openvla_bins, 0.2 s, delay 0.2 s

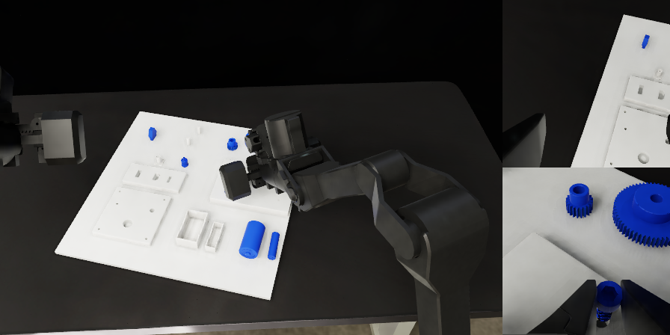R 16 -9 912, -33 -15 93, 91 -31 27, 9. L -295 -40 626, -6 -13 99, 100 -5 6, 57. Camera 716, -1 -68 -73

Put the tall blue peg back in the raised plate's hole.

128 129 129 127 129 127 0 128 128 128 128 128 128 173
